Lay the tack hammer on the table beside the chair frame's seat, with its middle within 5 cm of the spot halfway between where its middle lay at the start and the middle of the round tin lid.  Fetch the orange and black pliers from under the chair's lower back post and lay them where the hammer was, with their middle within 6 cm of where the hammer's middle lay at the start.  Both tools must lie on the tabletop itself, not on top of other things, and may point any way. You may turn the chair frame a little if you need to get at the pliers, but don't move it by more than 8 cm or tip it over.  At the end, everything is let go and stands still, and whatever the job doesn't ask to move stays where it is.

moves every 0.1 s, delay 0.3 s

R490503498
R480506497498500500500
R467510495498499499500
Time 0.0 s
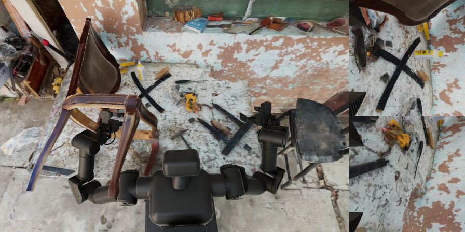C561 R612772407465559573591503541108e619773295 L412772400515558580598503480108e384770282

R461510494498498499500
R465510493498497500489
R474507495499498500489
R477508495499499499482
R477509493498499499487
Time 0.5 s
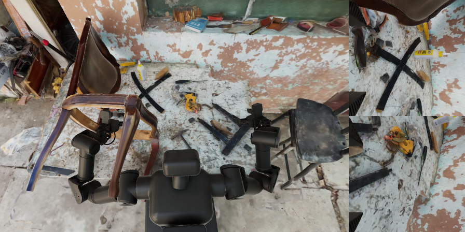C561 R599776405465562570591503542108e616776297 L412772400515558580598503480108e384770282

R472510491498498499483
R466514489498497499488
R455518485498495499484
R449521483498494499489
R444524480497493499484
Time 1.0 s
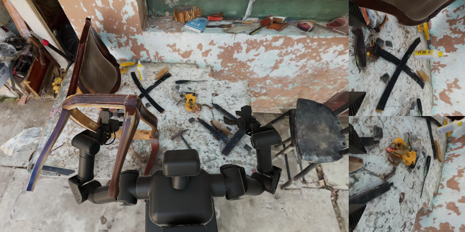C561 R585781402464564568589503545085e617775295 L412772400515558580598503480108e384770282

R443524478496493499488e494505504
R443523477495494499483e494503508
R445522477495494498488
R445522476493494498484
R444520475492495499488e499495520
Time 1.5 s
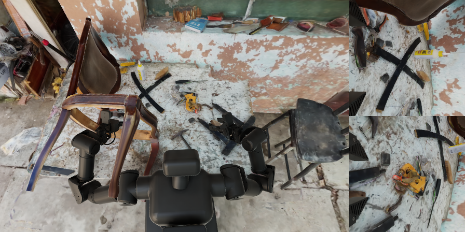C561 R559791393460568561585503553064e613779296 L412772400515558580598503480108e384770282

R448519475491496498492e512482522
R454521473490497496500
R456519474489498496500
R455516474488499497500e487493534
R464511479489500498500e488493530
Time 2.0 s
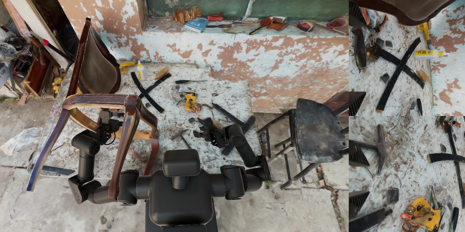C561 R533801382459576550582507557046e611777305 L412772400515558580598503480108e384770282

R474508484491500498500
R486504493496500499500
R494501498
Re502496503
Re503496503
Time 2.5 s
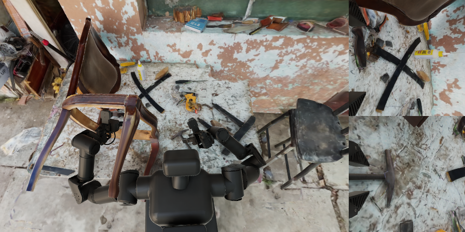C561 R516808372462586535582514555046e606775318 L412772400515558580598503480108e384770282

hold
hold
hold
hold
hold
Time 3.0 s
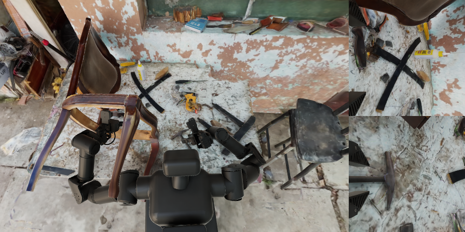C561 R516808372462586535582514555046e606775319 L412772400515558580598503480108e384770282

R496508505
R492517509
R490522509
R490522507e492505502
R492518505e495503502
R495513504
R497507502499501500460
R499504500499501500460
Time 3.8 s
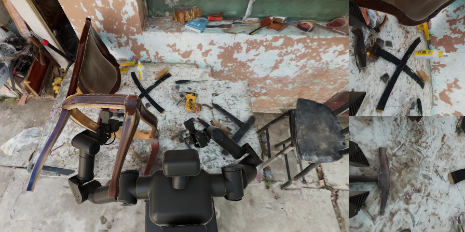C561 R512816376462585535582514555046e603777319 L412772400515558580598503480108e384770282

R499502499499500500464
R499501499500500500483
R500501499500500500486
R500501499500500500486
R500501499499500500486
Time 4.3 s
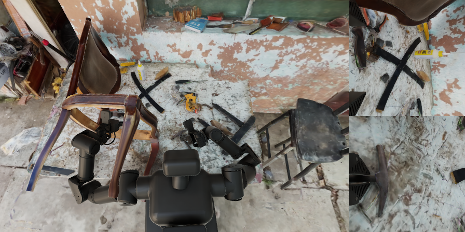C561 R511818377462586535583514555015e601778319 L412772400515558580598503480108e384770282

R500495499
R500489499
R500481502
R500475504
R499477503
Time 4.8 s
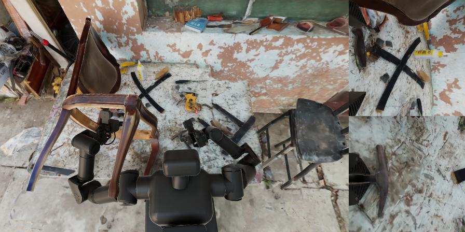C561 R511817376463586534583514554015e601777320 L412772400515558580598503480108e384770282

R499482503
R499489502e506489508
R500494503e506491505
R501496502
R500497502
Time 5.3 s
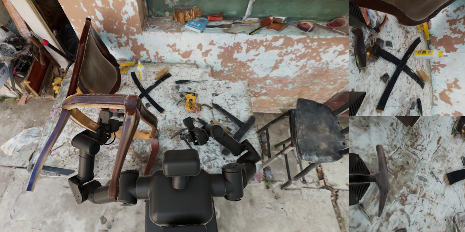C561 R511810376462586534583515554015e602775324 L412772400515558580598503480108e384770282

R499497502
R499497502
R500498501
hold
hold
hold
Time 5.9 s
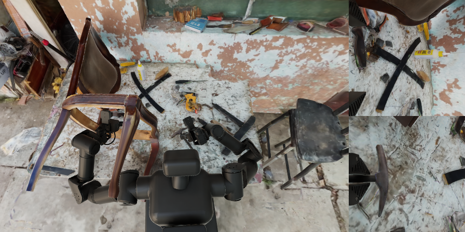C561 R511809377462586534583514555015e603773325 L412772400515558580598503480108e384770282

hold
R490501508501498500490
R481502516501496501490
R465502528501492501490
R455503538501490501490
R446501541501488500490
R444500539500487499490
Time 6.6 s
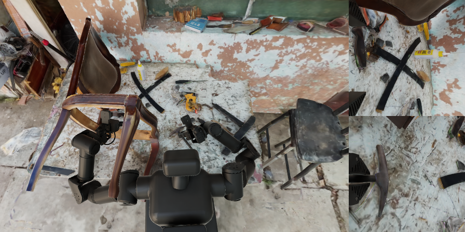C561 R506809382460585534580514558015e597772329 L412772400515558580598503480108e384770282

R439498531500488499490e448465539
R437497526500490498490e447458534
R442502521500491498490
R447505518500494499490
R463511512500497499490
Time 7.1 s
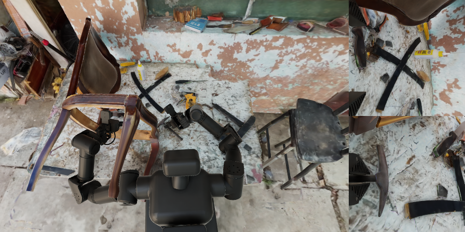C561 R478811399454585525566515573015e574763346 L412772400515558580598503480108e384770282

R475514507500498499490
R489515504e490490503
R494514502e497493502
R500508502
R502504502
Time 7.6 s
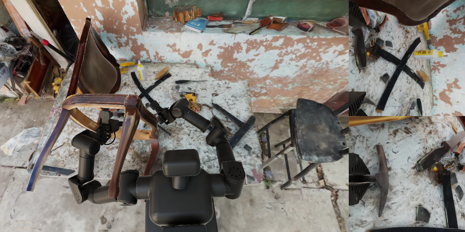C561 R458815406452586520560515578015e555753352 L412772400515558580598503480108e384770282

hold
hold
R500500501501500500522
R500499501501500500522
R508492499500500500519
R517486498500501500508
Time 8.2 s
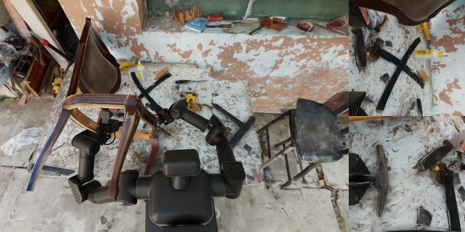C561 R457818407453586520560514579015e555751353 L412772400515558580598503480108e384770282

R534479502502503501500
R546476503503505502500e549504499
R557478506503506502500e556505495
R558478507504506502500
R560480507504507502500
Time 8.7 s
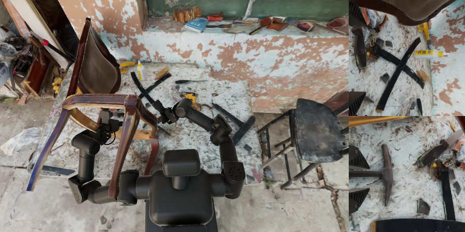C561 R466811407452585524562513577035e564752353 L412772400515558580598503480108e384770282

R560482507504507502500
R560483508504507502514
R560483509505507502514
R561483509505507502524
R561484508504507502517e541498473
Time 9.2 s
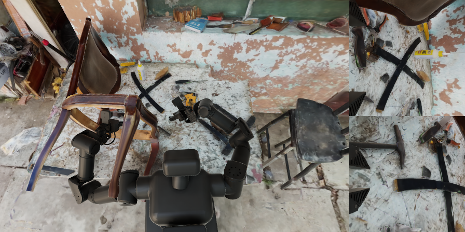C561 R495799410453581535570511570036e590753347 L412772400515558580598503480108e384770282

R561484509504507501524e538497472
R561485509504507501518
R562485509504506501525
R563485509504506501518
R561486509504506500525
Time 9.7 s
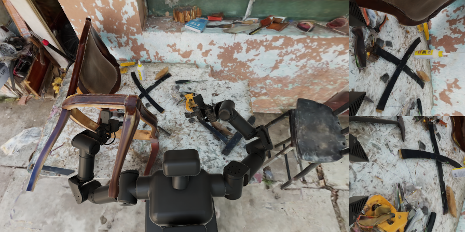C561 R525790415454576547578508562067e612750334 L412772400515558580598503480108e384770282

R559487508504506500517
R545490506502504500518
R534494503501502499511e511492484
R516498501500501500506e504499492
R507502500
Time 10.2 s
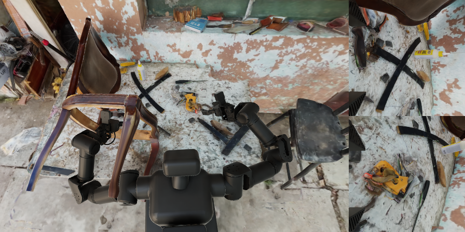C561 R553781419457571556583506555099e627742319 L412772400515558580598503480108e384770282

R501504498
R500503498
R500502499
hold
hold
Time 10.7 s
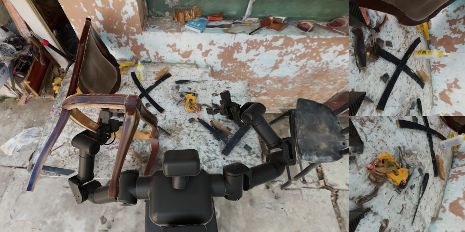C561 R560780420458570557584505554108e629740316 L412772400515558580598503480108e384770282

L495507509499496499500
L490514518499492499500
L484526532496487497478e498495515
L479534542494483497478e499493526
L475541547491479498461
L479541549490478498471
L481538551490477498463
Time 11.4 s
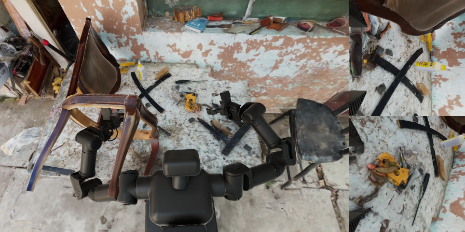C561 R560780420458571557584506554108e629740316 L406779410504560580600500495100e386770288

L481537550490476499474
L482535548492475501473
L482533545493475503484
L488525533495482502491
L493517522497488502500
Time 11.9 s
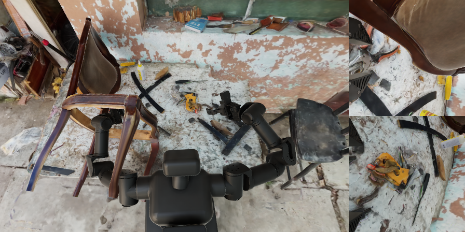C561 R560780420458571557584506554108e629740316 L393799434472572563593503538049e398772313

L494507511499494502500
L501503504
hold
hold
hold
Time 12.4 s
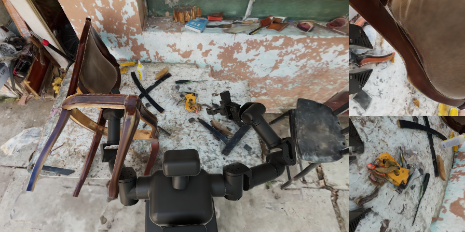C561 R560780420458571557584506554108e629740316 L388809446455574550581509558037e411768330

L495506506500498500500
L490513512500497500500
L491517514500497499500
L490517513500497499500
L492514510
L494511507
L496508506
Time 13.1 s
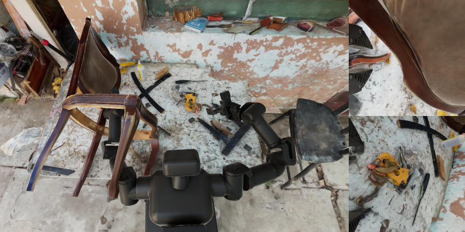C561 R560780420458571557584506554108e629740316 L384814451454574549578508562037e413766333

L497506505
L499504503500500500463
L501501501500500500463
L502500500500500500473
L502500500500500500482
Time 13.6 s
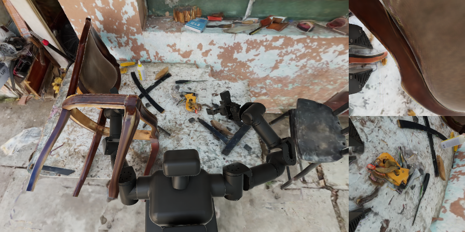C561 R560780420458571557584506554108e629740316 L381818454453574548578508562032e416762337

L502500500500500500482
L502500500500500500482
L502496501
L501492500
L500489501
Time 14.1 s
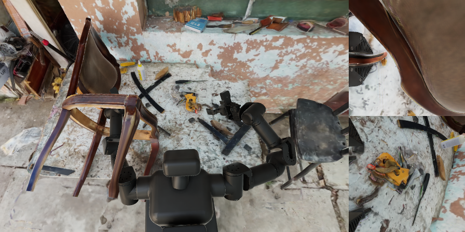C561 R560780420458571557584506554108e629740316 L381818454453574548577509563018e416761337

L498486502
L498490501
L498493501
L498497501
L498498500
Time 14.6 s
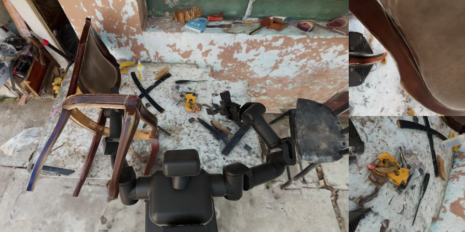C561 R560780420458571557584506554108e629740316 L382816454453574548578509562018e416761337

L498498500
L498497500
L498499500
hold
hold
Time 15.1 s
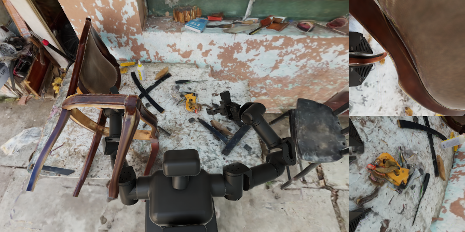C561 R560780420458571557584506554108e629740316 L382815454453574548578509562018e415761337

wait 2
L512498501
L524497501
L545492497500503498490
L554488491500505498490
L551482479501510496490
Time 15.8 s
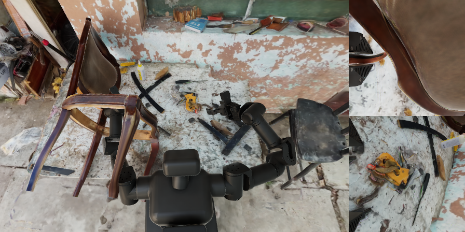C561 R560780420458571557584506554108e629740316 L384814454452574548577509563018e416762336

L546480467502514494490
L532477454501516494490
L530478448500518494490
L523480447499517495490
L519482447499516495490
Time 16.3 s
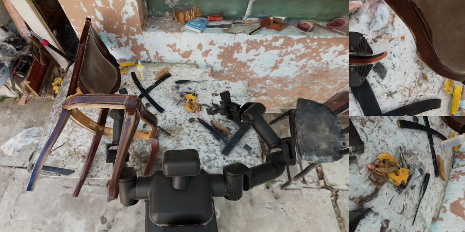C561 R560780420458571557584506554108e629740316 L408806443466577554587503550018e415773328

L516483445498517496490
L515483442497518497490e455487462
L514485440496519498490e447475458
L515487437495519500490
L518489436494520500490
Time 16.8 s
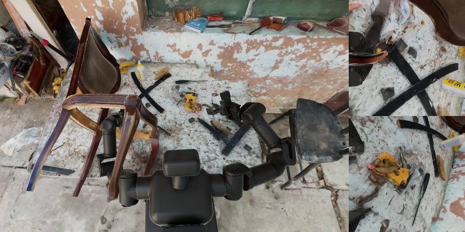C561 R560780420458571557584506554108e629740316 L421796415494581559598493520018e404778312

L517487437495519500490e464464461
L517487438496519500490e468462461
L518488437496520501490
L522490438497520501490
L524490440498519500490
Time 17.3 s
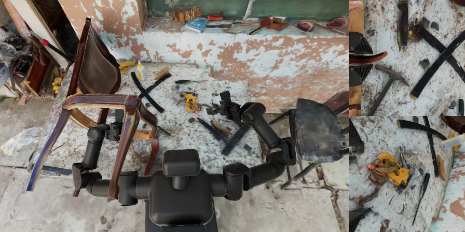C561 R560780420458571557584506554108e629740316 L429788384516585550599490486018e383765293

L529491442499519499490e493486475
L533491444500519499490e494488477
L539492448501520497490
L547493452501521494490
L554490461500520490490
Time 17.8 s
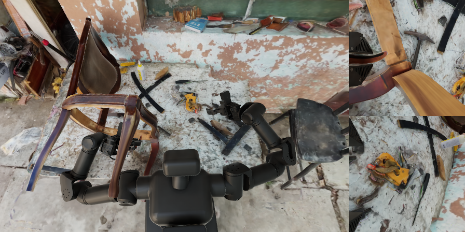C561 R560780420458571557584506554108e629740316 L442782353532586538588488453018e377756281

L558489467499521488490e501502517
L558491479498517489490e500497525
L556493486497514491490
L551499493498510493490
L544503498499505495490
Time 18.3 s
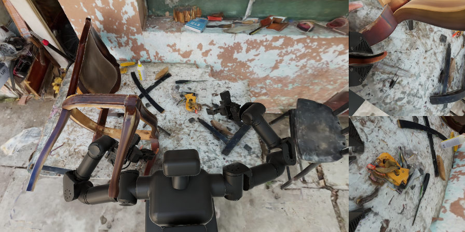C561 R560780420458571557584506554108e629740316 L468777333556579523563476426018e378758283

L540508502500501498490e504496526
L539512505502499500490e509502529
L539519510504496502490
L542522513505493503490
L543527517506490505490
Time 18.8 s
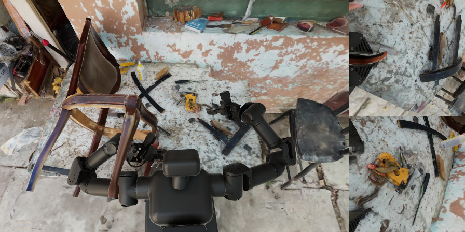C561 R560780420458571557584506554108e629740316 L491778333565574518555471421018e381758298

L545530521506489507490
L544533527506488508490
L541535534507487509490
L535535539507487508490e550516525
L532535543506489508490e543507523
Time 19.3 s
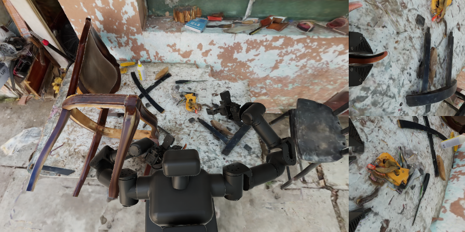C561 R560780420458571557584506554108e629740316 L511790346552576540571488431018e400772315

L523536540505492507490
L518536535504494506490
L509533521502496504490
L505529510
L502523503
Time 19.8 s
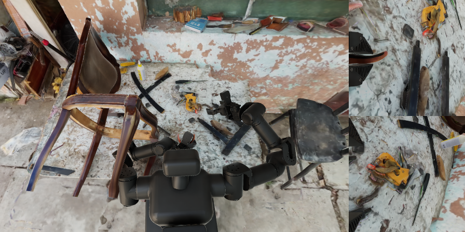C561 R560780420458571557584506554108e629740316 L527806368532574559585506447018e423781325

L500518500500499501490
L500510498
L501505497e499498502
L501501499e499497503
hold
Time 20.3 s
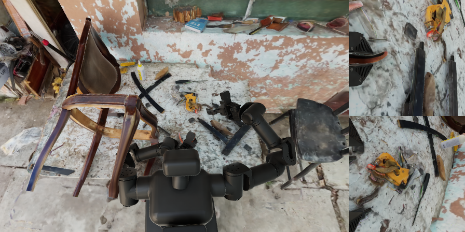C561 R560780420458571557584506554108e629740316 L529817373528574562586509450018e426783324

hold
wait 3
L500500499499500500521
L500500499500500500521
L498488497501500499518
L497478491500500498508
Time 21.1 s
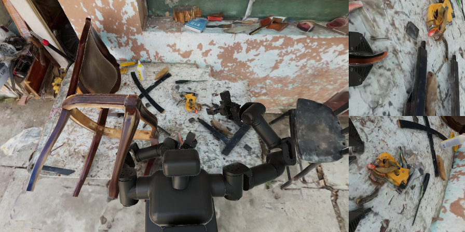C561 R560780420458571557584506554108e629740316 L529818372528574561586509450019e425783324

L494462485502501493519
L492451481504501488517
L492458482503500487533
L494469484503500488526
L496485492502500494517
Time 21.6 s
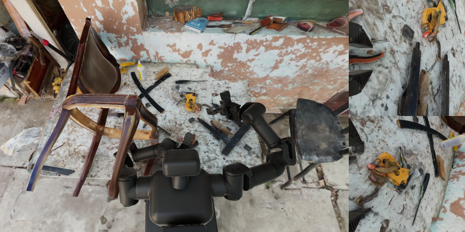C561 R560780420458571557584506554108e629740316 L527807368533571562586504449045e422782323

L499496496500500498507
hold
hold
hold
hold
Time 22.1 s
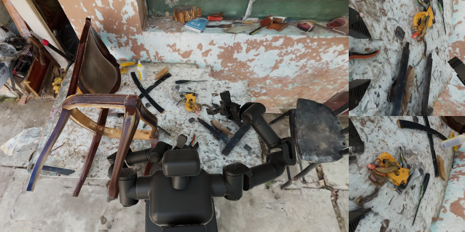C561 R560780420458571557584506554108e629740316 L525796363542564565586495449074e415782319

hold
hold
hold
hold
hold
